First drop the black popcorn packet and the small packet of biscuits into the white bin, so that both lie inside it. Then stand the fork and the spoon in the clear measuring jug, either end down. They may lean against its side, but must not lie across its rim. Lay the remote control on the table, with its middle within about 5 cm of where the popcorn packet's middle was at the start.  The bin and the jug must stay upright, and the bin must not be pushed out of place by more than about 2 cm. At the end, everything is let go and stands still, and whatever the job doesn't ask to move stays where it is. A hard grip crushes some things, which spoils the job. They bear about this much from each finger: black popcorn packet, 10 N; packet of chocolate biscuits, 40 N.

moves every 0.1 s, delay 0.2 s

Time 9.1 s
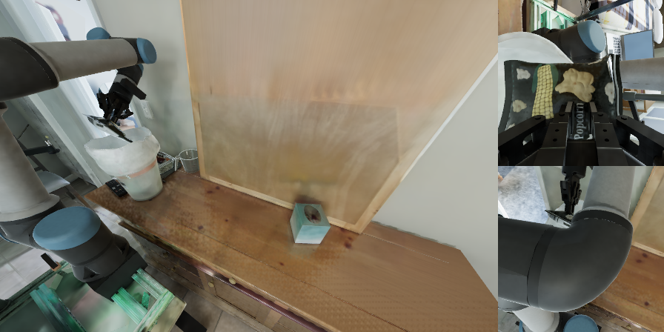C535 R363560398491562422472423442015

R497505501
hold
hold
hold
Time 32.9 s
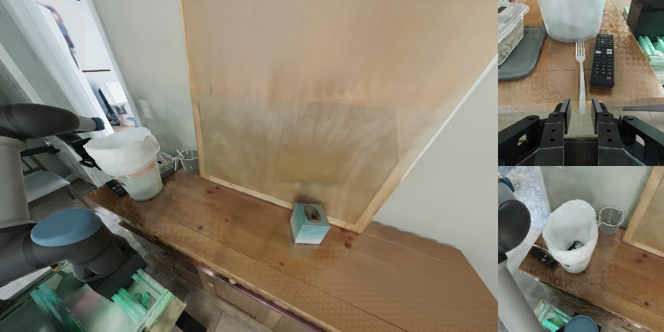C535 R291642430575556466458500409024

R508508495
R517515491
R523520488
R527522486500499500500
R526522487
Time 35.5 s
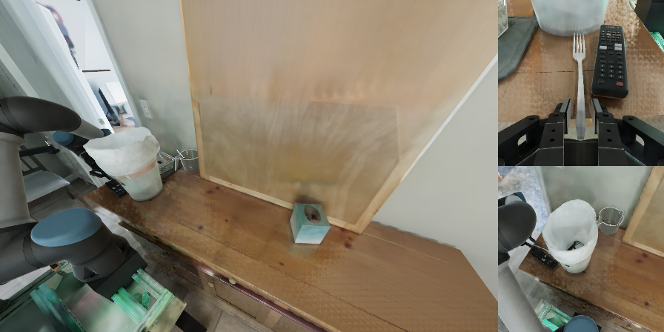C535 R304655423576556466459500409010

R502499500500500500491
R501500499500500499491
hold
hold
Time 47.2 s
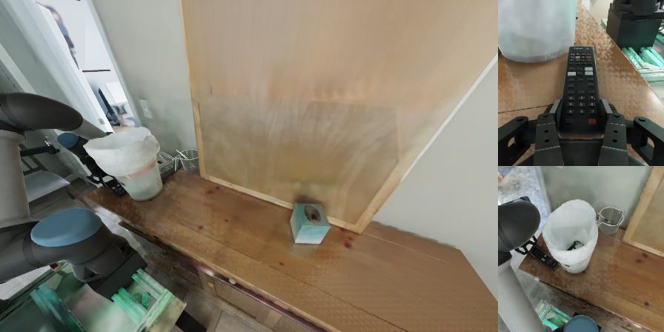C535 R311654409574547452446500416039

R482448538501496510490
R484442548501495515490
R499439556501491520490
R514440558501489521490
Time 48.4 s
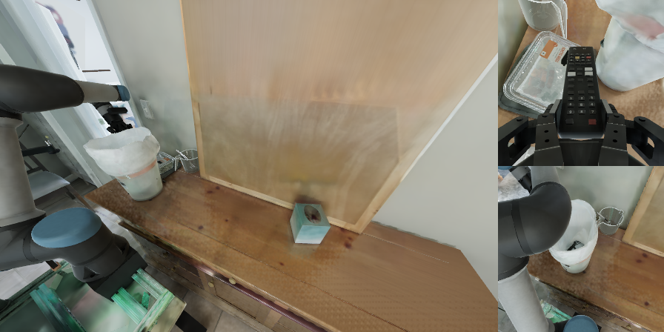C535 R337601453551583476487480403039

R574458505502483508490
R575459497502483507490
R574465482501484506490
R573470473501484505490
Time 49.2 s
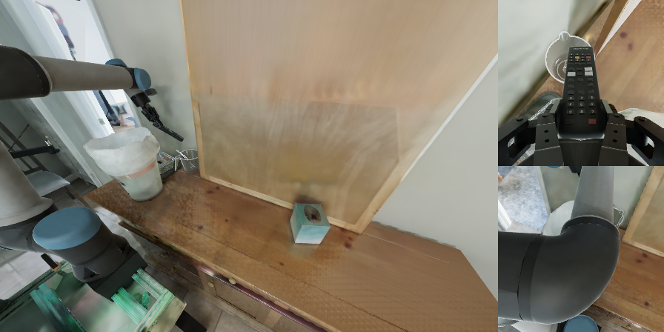C535 R388579445541591498530485406039

R549512433504484501490
R550516435504484501490
R552524439506483499490
R554527444506483499490
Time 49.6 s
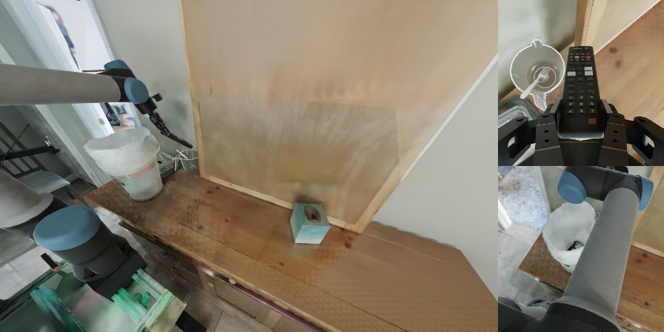C535 R407582422538592510549489413040

R557532448508482498490
R558533451509481497490
R559535453511480496490
R559536455512479496490
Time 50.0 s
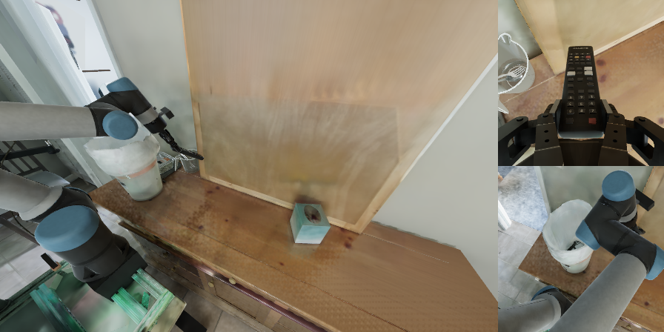C535 R427593403535590526566496425040

R560536455513478496490
R560536456514477495490
R560536457516476495490
R560538459517475495490
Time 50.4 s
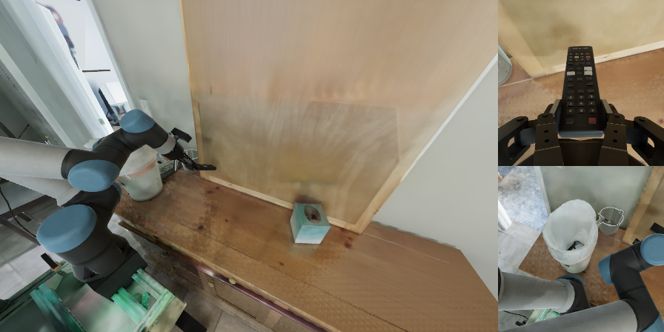C535 R449606387529583549584502446040

R562540463517475495490
R563541466517475495490
R564543471517476495490
R565544473517476495490
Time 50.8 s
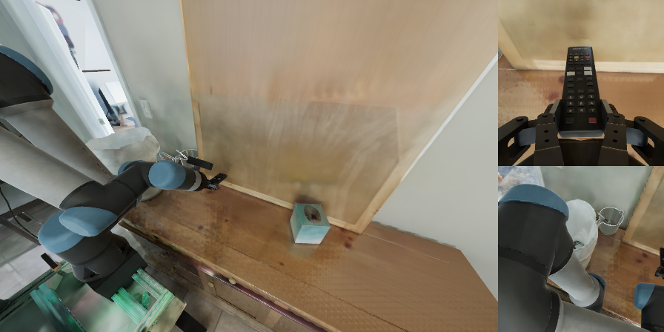C535 R471620373514568572597505476040

R562551481516478496490
R559554486514479496490
R544555496510484498490
R532552500507489498490
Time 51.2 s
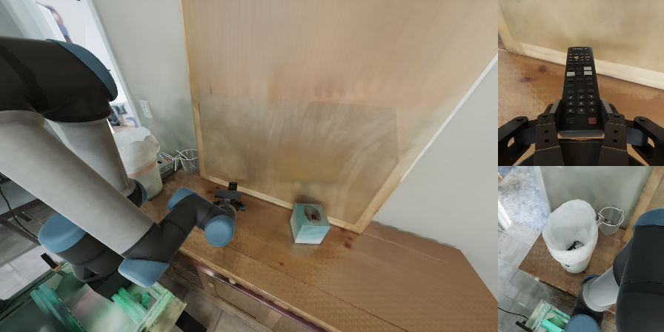C535 R494637366494552585600503505040

R516539504503495499490
R509527503502498499490
R502513503
R501509502
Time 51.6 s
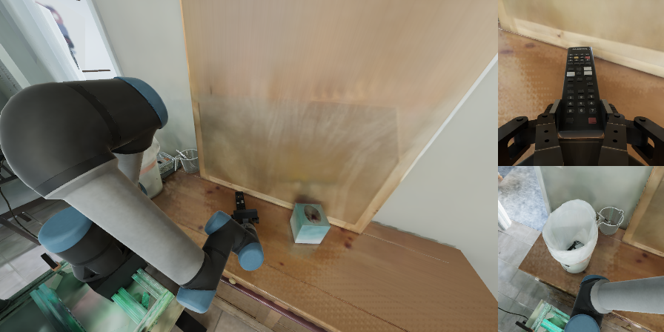C535 R502652366487547587599500515040

R501503501
hold
hold
hold
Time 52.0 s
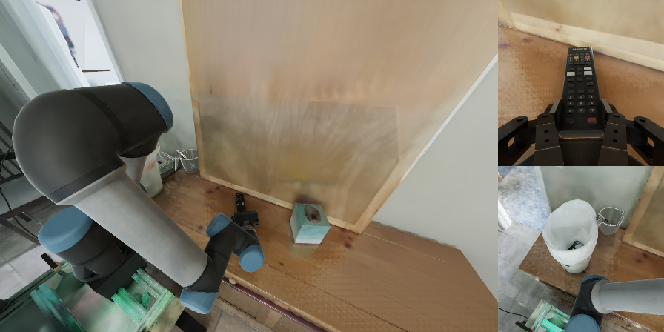C535 R502654366487547587599500515040

hold
R500500500500499500525
R500500500500499500525
R500495499500499500525
R500489499499500500521
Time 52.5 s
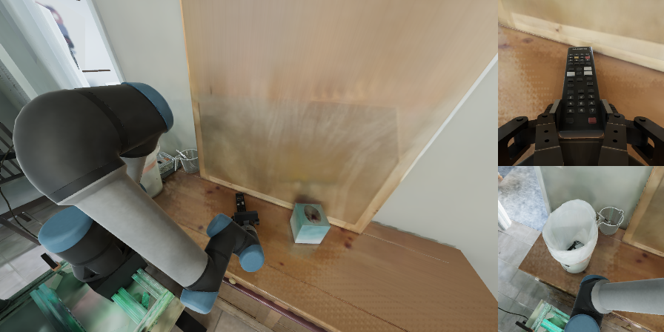C535 R502654366486547587599500516044

R500474496499500500508
R501463493
R501457490
R502459489
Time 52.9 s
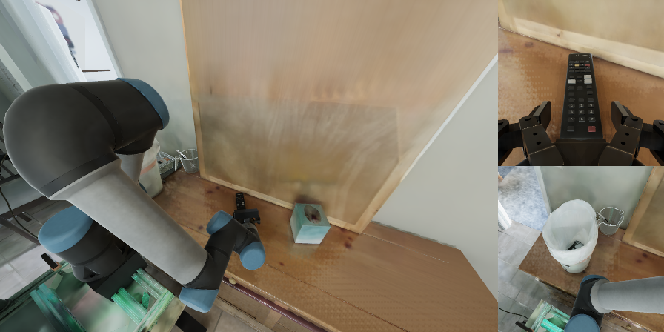C535 R502647365486547587599501515065

R502469491
R502478494
R501490497
R500494497
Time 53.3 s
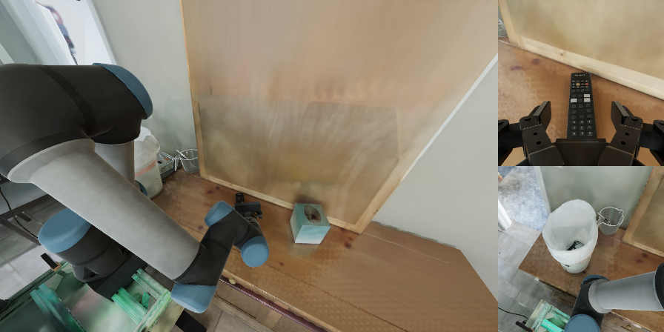C535 R503636363486547587599501515065

R500498498
R500498498
hold
hold
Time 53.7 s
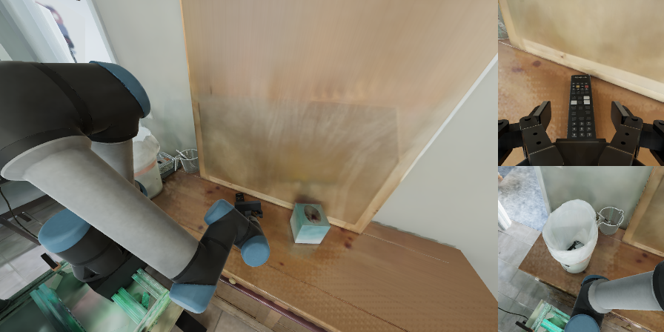C535 R503635362486547587599500515065

hold
hold
hold
hold
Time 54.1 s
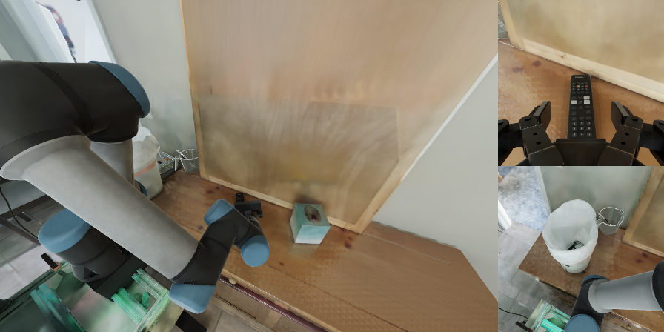C535 R503635362486547587599500516065

hold
hold
hold
hold
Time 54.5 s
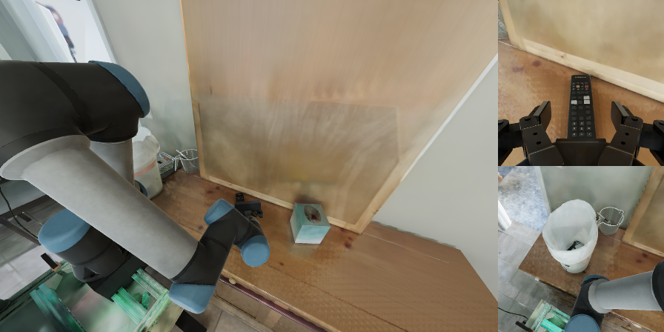C535 R503635362486547587599500516065

hold
hold
hold
hold
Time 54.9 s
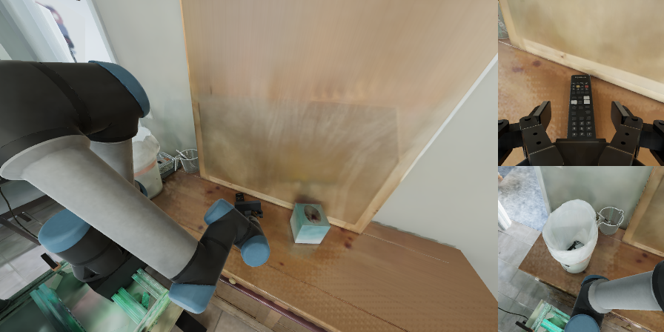C535 R503635362486547587599500516065

done
